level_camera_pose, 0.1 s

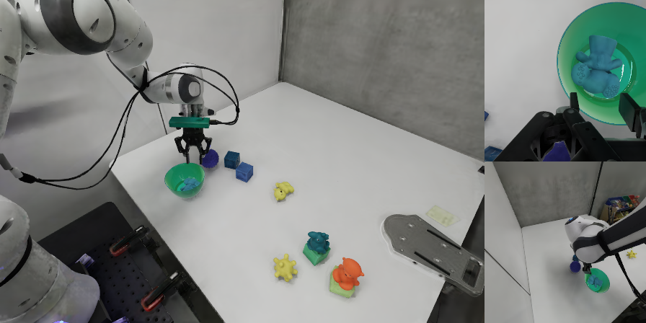R -195 624 682, -4 91 -42, -100 -2 4, 47. Camera 737, -1 68 73, 100 2 0
R451656420496591458400498504047

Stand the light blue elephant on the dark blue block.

R445657410498587451403509522048
